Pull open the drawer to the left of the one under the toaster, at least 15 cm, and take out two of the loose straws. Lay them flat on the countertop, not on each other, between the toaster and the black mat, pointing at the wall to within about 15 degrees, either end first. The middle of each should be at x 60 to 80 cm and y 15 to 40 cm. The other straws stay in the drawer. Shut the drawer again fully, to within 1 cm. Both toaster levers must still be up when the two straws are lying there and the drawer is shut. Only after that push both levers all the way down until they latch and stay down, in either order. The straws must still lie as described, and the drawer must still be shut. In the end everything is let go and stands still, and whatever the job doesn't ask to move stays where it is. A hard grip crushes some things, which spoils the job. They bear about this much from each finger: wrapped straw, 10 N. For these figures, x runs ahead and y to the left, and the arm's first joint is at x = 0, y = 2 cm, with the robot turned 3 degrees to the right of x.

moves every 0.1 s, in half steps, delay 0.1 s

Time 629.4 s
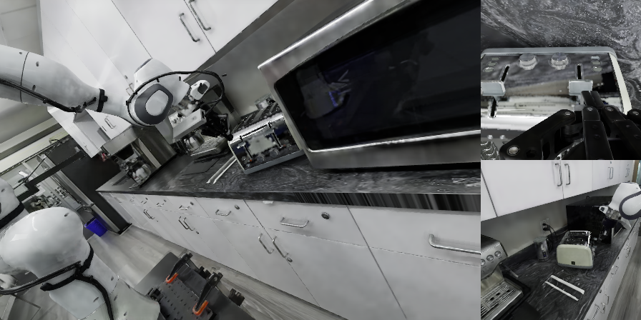C518 R463541452520593531409505542000e371432362

R484510520499494510500
R470526519497496510500
R469526515499498510500
R473520511499500510500
R479514506501500508500
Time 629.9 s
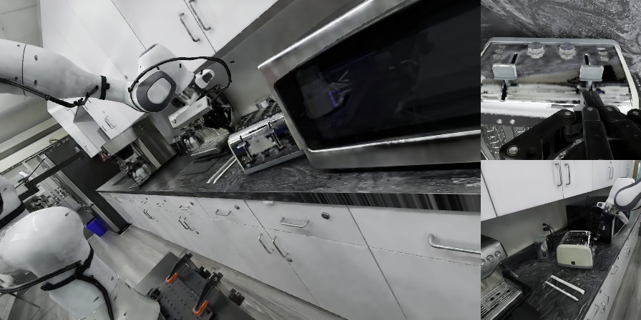C518 R466539454516594532408503538000e372433363

R486506501
R492502499
R496498498
hold
hold
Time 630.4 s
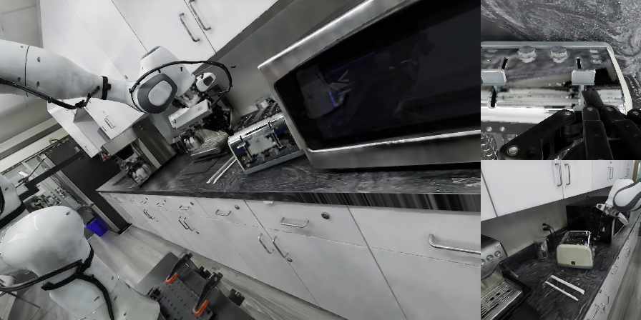C518 R464540454513594532408500538000e372433364

hold
hold
hold
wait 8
R500532504
R501562510500498500500
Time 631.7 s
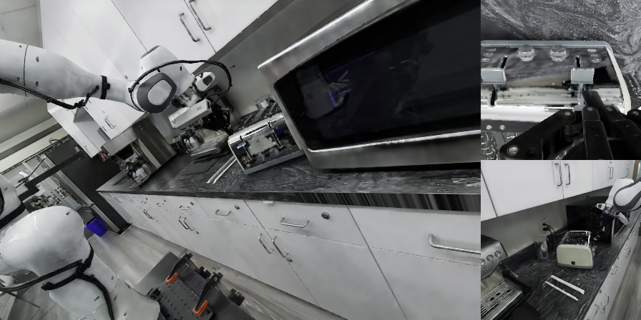C518 R464540455513594532408500538000e372433364

R505574514
R515584513
R521588510495500492500
R521590508495500492500
R521590506497502492500
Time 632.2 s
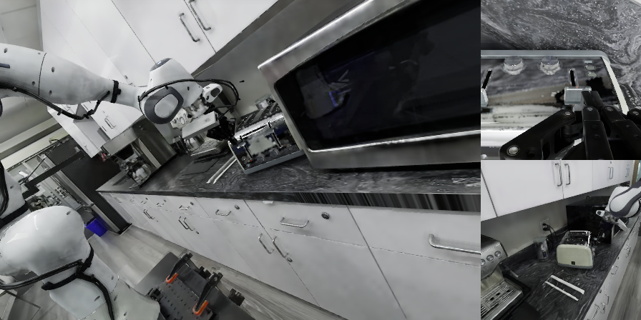C518 R461551456509594533407497537000e374434371

R521578504497502492500
R520568502497502492500
R520558500497502492500
R520554500497502492500
R520548500497502492500
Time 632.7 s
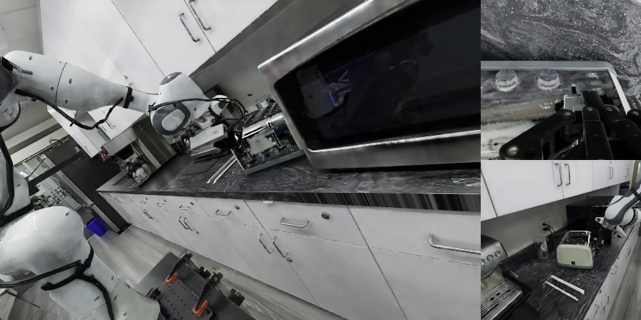C518 R461560456510594533407497536000e375437378

R520544500495502494500
R520542500495502494500
R520542500495502494500
R520544500495502494500
R520544500495502494500
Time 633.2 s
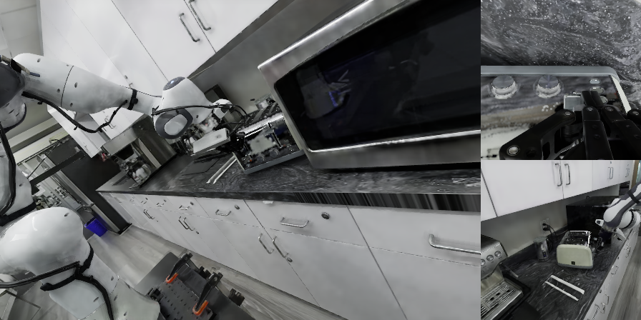C518 R462564456510594534407497536000e376438381

R520540498495502494500
R520534498495502494500
R515498488495502494500
R512464479495502494500
R509432469495504494500
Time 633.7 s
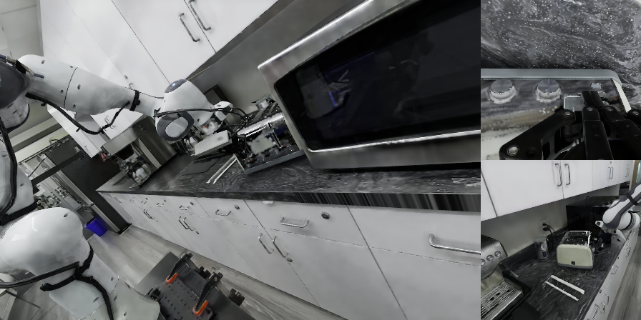C518 R462565456510594533407498535000e376438381

R502406462498506496500
R518412460
R538428460
R550452463
R573476468
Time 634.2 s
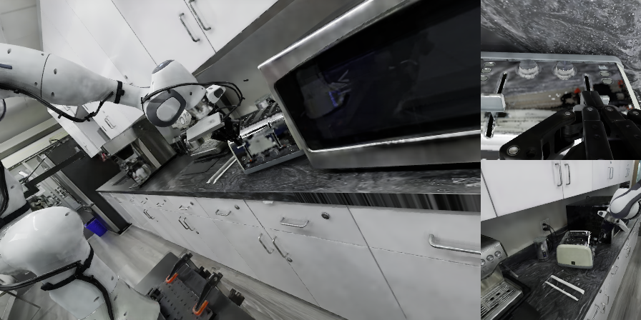C518 R466550451513593534407500536000e375435371

R590490475
R604498479
R587506487
R594516490494500499500
R598524492
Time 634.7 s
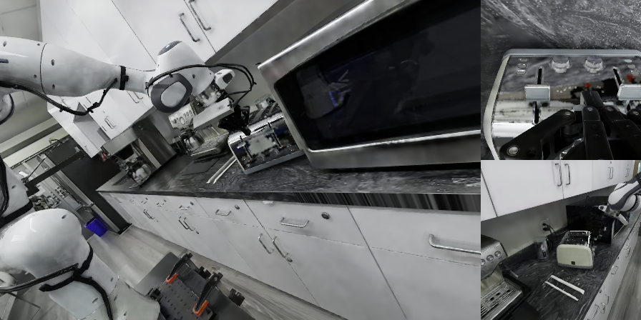C518 R478546446512593534407499537000e377436372

R598526494
R578548496
R554568500
R533586505
R525588506
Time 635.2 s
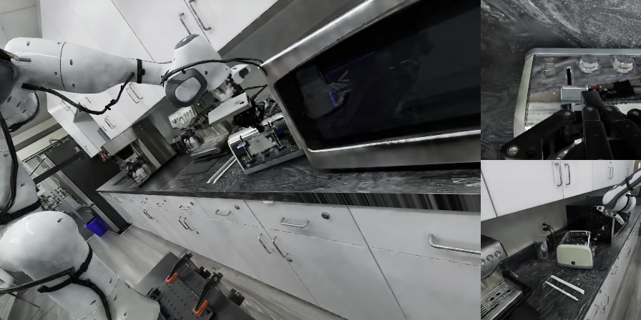C518 R489550444512594533407498537000e383440380

R526570503
R528560503497502494500
R528556503497502494500
R526556503497502494500
R526556501495502494500
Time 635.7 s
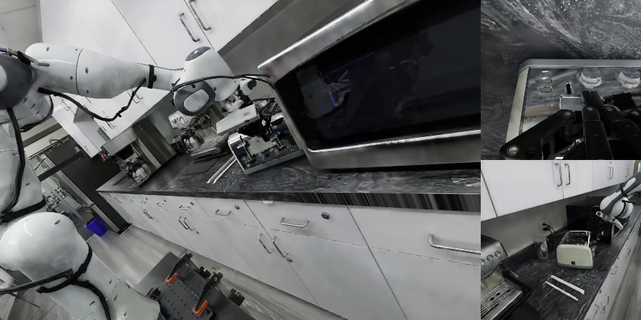C518 R489559445510594534407497536000e386443384

R526548501495502494500
R526546501495504494500
R526544501497504494500
R526544501497504494500
R526546501495502494500
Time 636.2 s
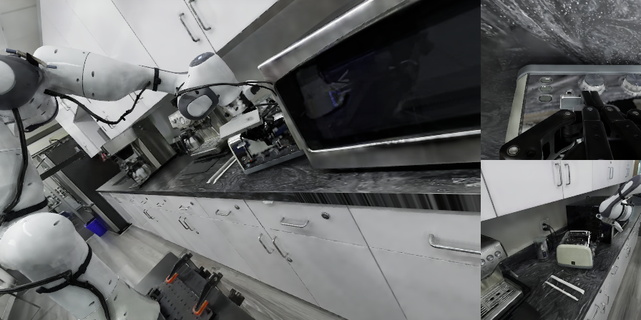C518 R489563445510594533407497536000e387444386

R524546502495502494500
R524546502495502494500
R524542502497502494500
R524536502497504494500
R524532502495504494500
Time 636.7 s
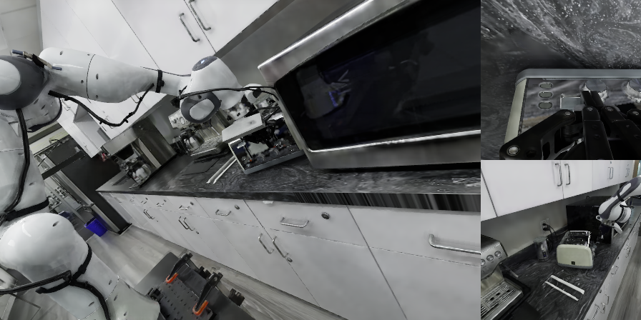C518 R489565445510594533407497536000e388445387

R524530502495504494500
R524528502495502494500
R524528502495502494500
R522526500498502496500
R518520500
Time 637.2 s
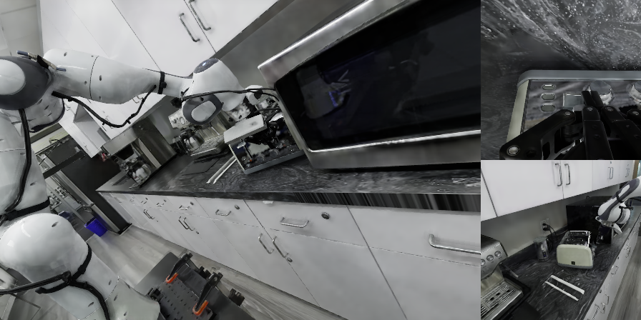C518 R490567445511594533407498536000e389446388

R500500500500500500500
hold
hold
hold
R498474478498500498540
R496446458498502498540
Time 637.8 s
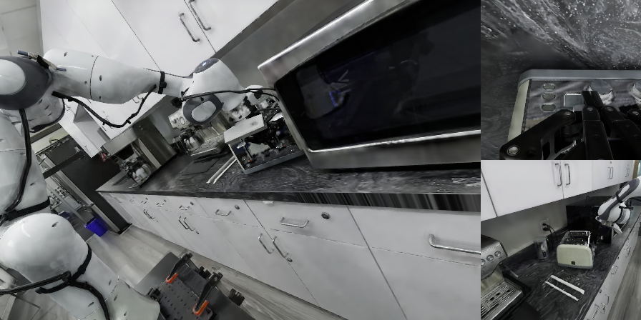C518 R490567445511594533407498536002e388445387

R487414435496502498540
R474392420498502500540
R453376414500504502540
R435370414503502506540
R435404436503502508540
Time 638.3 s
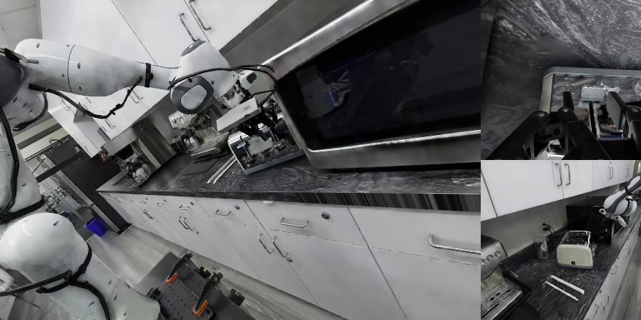C518 R493553435516594530407504536042e385440379

R440442460505502510537
R449476477503504510528
R460498486499504508520
R469506489497504508511
R475504491499504506500
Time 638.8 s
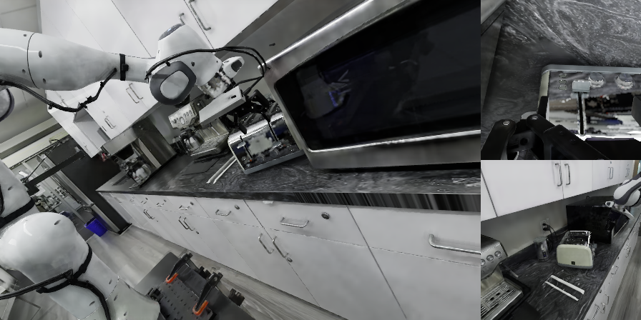C518 R488543430515594532407502536082e379435367

R481498490
R487494491
R491492495
R496492498
hold
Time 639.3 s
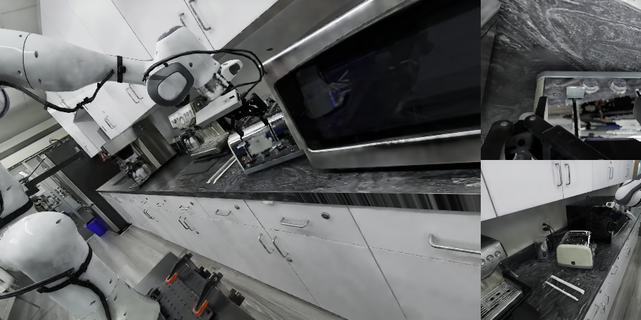C518 R485543428513594531407500537083e378434366

hold
R502504502
R504504502
R504504500
R504504500
R504502500
R504502500
R504502500
R504502500
R504502500
R504502500
R504502500
R504502502
R506500501
R506500501
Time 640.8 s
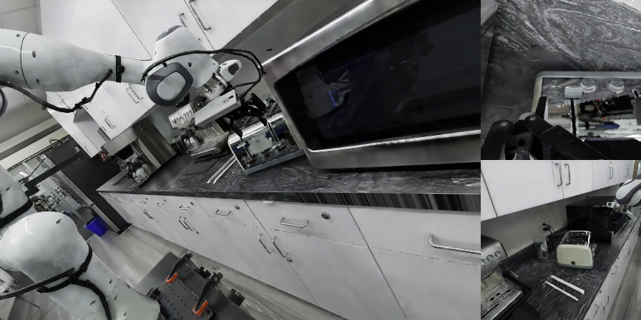C518 R485543428512594532407500537083e377434365

R506498501
R504498502
R504498502
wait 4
R482502522500500500460
R464504546500500500460
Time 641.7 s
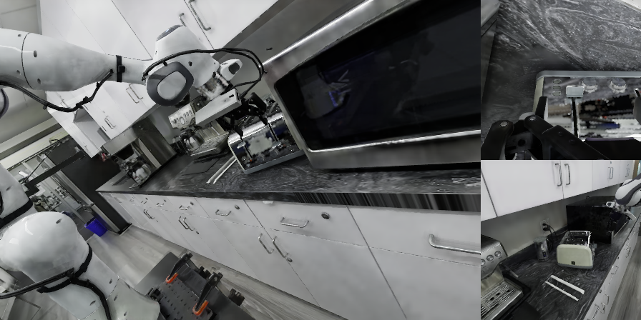C518 R485543429513594531407500537082e378434366

R449506568500500500460
R436508579500500500460
R432510577500500500460
R431510573500500498460
R431510569500502498460
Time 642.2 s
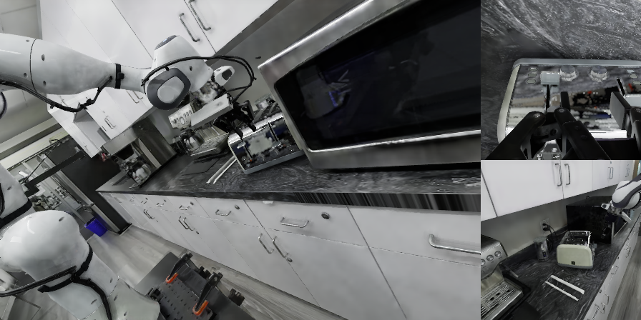C518 R477544442512594531407500536039e376434368

R431508569500502500466
R436516563500502500475
R441524556502502500484
R461542534500502498493
R476558517
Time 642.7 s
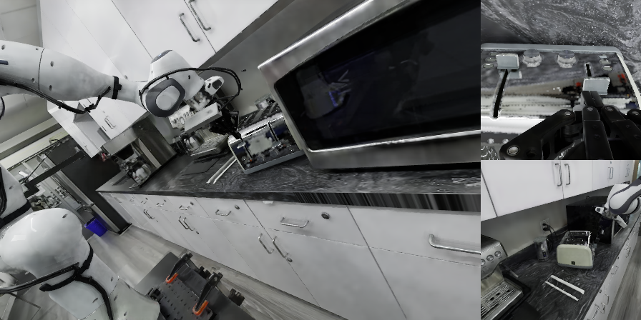C518 R467546455512594531407500536000e375435371

R488568505
R494570501
R496568500
R496562498
R494552497
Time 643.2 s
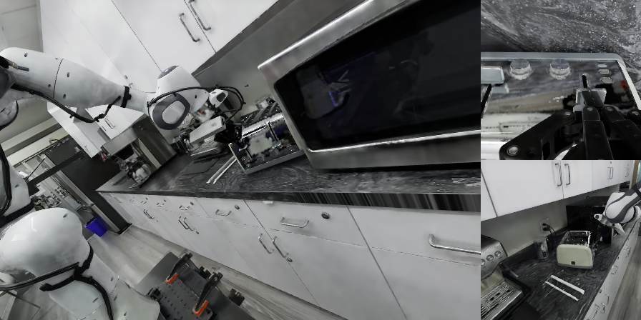C518 R465556457513594531408501538000e376437377

R493548495
R493544495
R493538495
R493536495
R493534495
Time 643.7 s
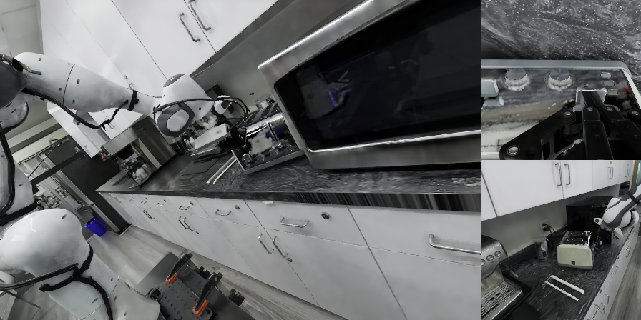C518 R465562457514594531408501538000e377438381

R493534495
R493534495
R493534495
R493534495
R493530495
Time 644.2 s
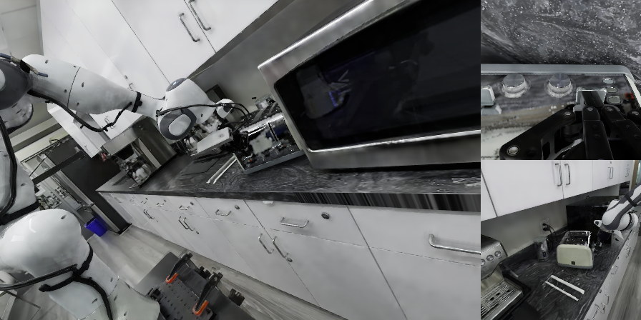C518 R465566457514594531408501538000e378439383

R493524495
R493520495
R493516495
R493516495
R493516495
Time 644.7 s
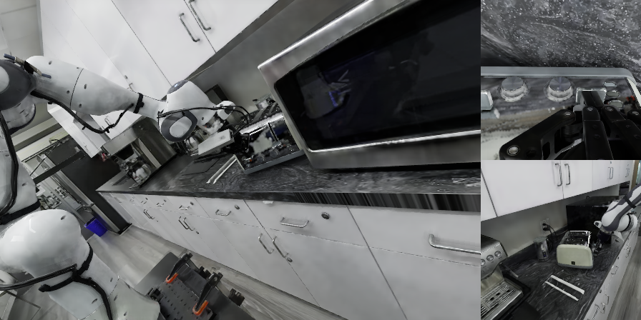C518 R465567457514594531408501538000e378440384

R493516493
R493516493
R493518493
R493520493
R493522493
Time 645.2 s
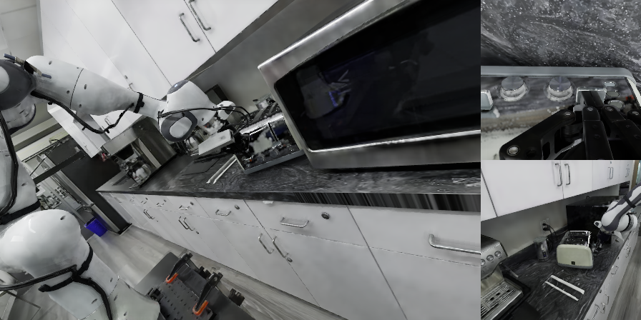C518 R465567457514594532407501538000e379440384

R493526491
R493526491
R493526491
R491526491
R491526491
